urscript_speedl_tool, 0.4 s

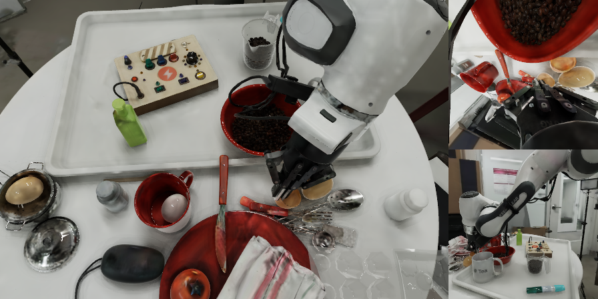R 95 504 168, -32 89 -33, 95 32 -5, 5. Camera 546, 0 89 45, 100 0 0

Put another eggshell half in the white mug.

speedl(in_tool([-0.001, -0.001, -0.004, 0.00, -0.01, 0.00]), a=5)
rq_move(255)
